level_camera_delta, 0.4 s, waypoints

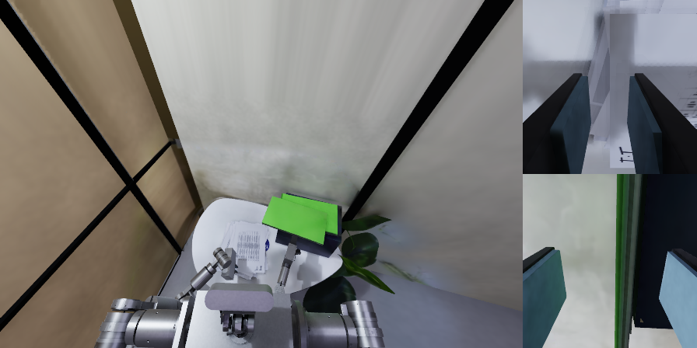R 217 1075 483, 36 0 93, 0 100 0, 51. L -125 1291 381, 24 97 0, 2 0 100, 19. Camera 1362, 2 74 67, 100 -3 0

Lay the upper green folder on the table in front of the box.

R517508536500500500483 L500500500500500500499
